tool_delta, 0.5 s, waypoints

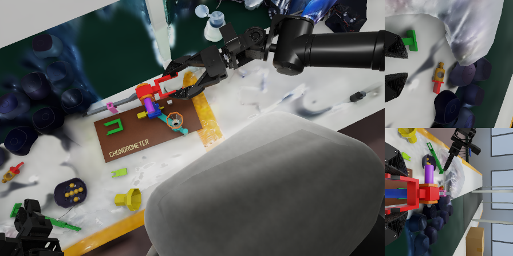R -67 661 254, -91 26 -33, -34 0 94, 53. L -512 806 -78, -63 61 48, 52 -12 85, 22. Camera 873, 0 98 20, 100 0 0

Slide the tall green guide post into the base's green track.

R500500500500500500459 L452481454532490490502
